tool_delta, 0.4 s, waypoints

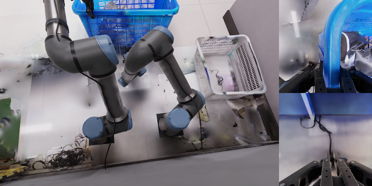R -38 1185 713, -1 91 41, 100 -1 4, 11. L -275 751 799, 1 100 0, -3 0 100, 29. Camera 1204, 3 94 33, 100 -4 0

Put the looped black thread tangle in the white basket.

R478566376500488500489 L500500500500500500471
